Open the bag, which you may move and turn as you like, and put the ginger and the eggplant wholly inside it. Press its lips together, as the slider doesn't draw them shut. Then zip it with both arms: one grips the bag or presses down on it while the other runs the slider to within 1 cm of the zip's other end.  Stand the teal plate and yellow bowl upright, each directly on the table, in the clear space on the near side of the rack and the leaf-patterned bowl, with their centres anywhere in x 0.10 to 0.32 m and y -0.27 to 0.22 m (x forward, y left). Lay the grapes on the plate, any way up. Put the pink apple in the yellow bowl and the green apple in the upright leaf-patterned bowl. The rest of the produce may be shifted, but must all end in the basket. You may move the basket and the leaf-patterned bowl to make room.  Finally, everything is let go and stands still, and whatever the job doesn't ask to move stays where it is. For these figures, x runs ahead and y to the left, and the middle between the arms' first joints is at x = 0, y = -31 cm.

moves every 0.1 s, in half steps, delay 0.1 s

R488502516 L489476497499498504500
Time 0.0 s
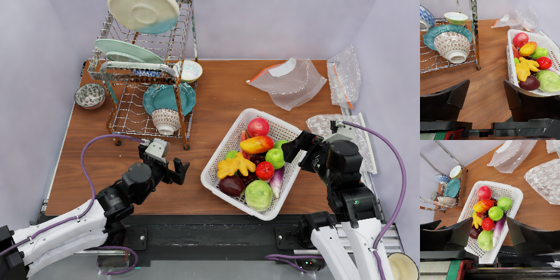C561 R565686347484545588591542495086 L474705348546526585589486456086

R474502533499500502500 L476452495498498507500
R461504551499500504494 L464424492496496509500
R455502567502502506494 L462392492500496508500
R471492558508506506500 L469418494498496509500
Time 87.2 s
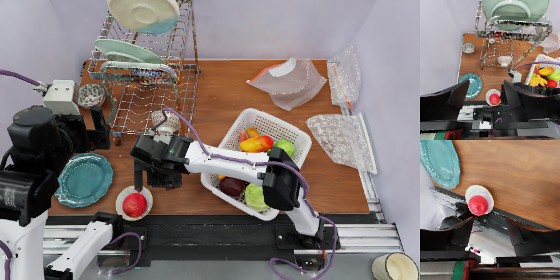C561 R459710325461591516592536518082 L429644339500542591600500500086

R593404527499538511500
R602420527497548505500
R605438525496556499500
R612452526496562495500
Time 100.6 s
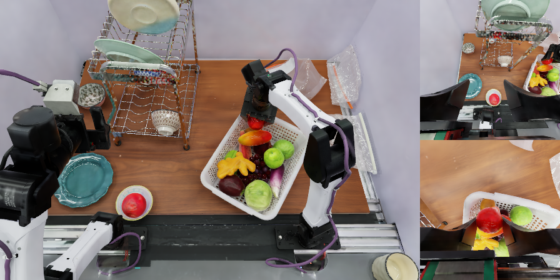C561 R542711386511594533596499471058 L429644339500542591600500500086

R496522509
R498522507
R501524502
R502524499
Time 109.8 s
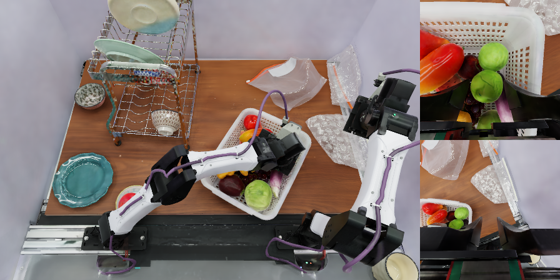C561 R608679359525578558592500460038 L557724357533574558586501449086

L504496499
L504496499
L504496499
L504496499
L504496499
L502496499
L502496499
L500496500
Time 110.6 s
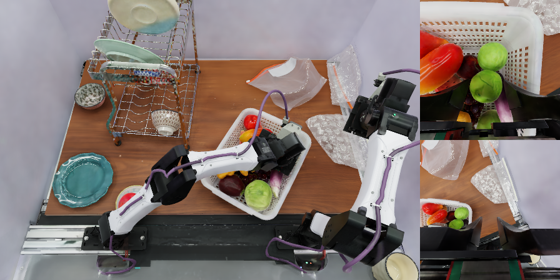C561 R608679359525578558592500460038 L557724357534574558586501449086

hold
L500496500500500500460
L500496500500500500460
L500498500500500500460
L498500501501500502460
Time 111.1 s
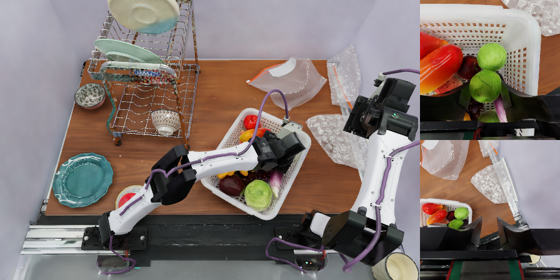C561 R608679359525578558592500460038 L557724357534574558586500448063

L496502499501500502460
L496502499501500502460
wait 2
L496478499502502499490
L496454499506504498490
L493430498507506496490
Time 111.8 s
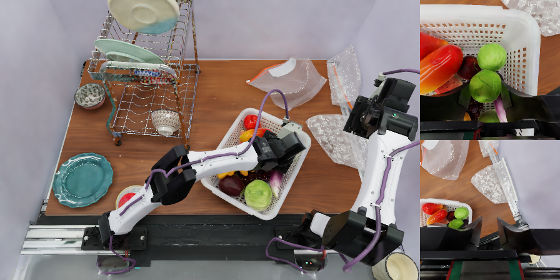C561 R608679359525578558592500460038 L557724357534574558586500448063

L493406498511508495490
L491370498514514490490
L486340496517518487490
L491354498516514485490
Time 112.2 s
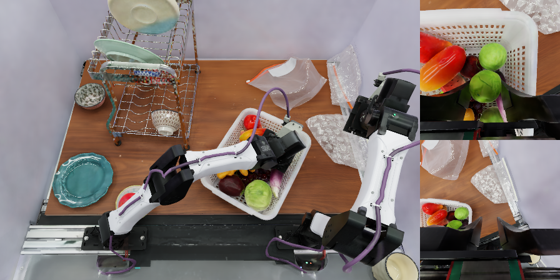C561 R608679359525578558592500460038 L556717357536573558583503445063

L482356489514518483490
L470370482513522486490
L455396474508524493490
L447410468505524494490
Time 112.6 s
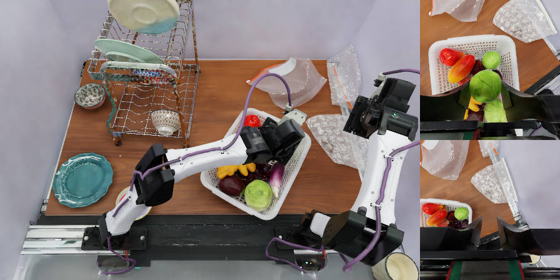C561 R608679359525578558592500460038 L554702356543568559580501440063

L459430474505520494490
L467454480501516496490
L475472486501512498490
L478482490499510498490
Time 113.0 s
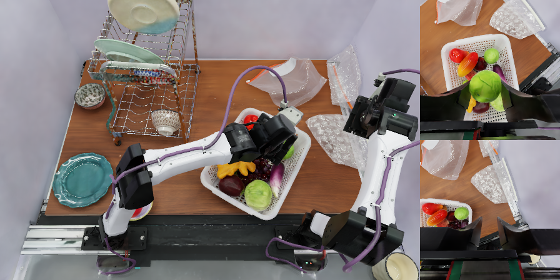C561 R608679359525578558592500460038 L548693352549566556575501434063

L476480490501508498490
L477472492500506494490
L482466495502504493490
L487464500504504491490
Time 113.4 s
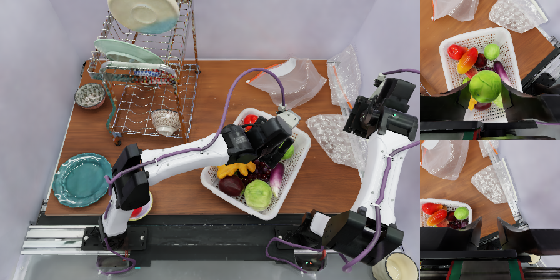C561 R608679359525578558592500460038 L545694350549568554573502432063

L492470502504504493490
L492474502502502493490
L492476502502502493490
L494474502502502493490
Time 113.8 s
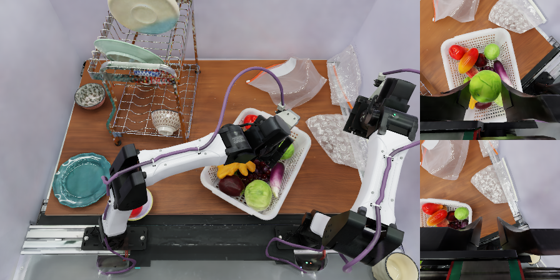C561 R608679359525578558592500460038 L545693350549568554572502431063

L494476502502502493490
L499480502502502493490
L502490499
L502500499
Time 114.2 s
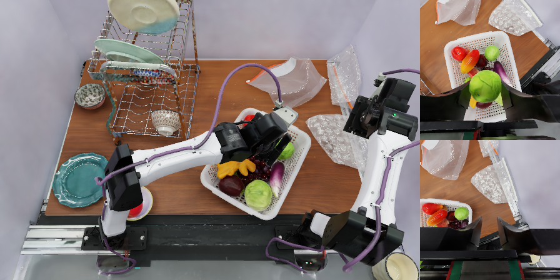C561 R608679359525578558592500460038 L544689351552565555572500431063

L502508499
L502508499
L502508499
L502506499
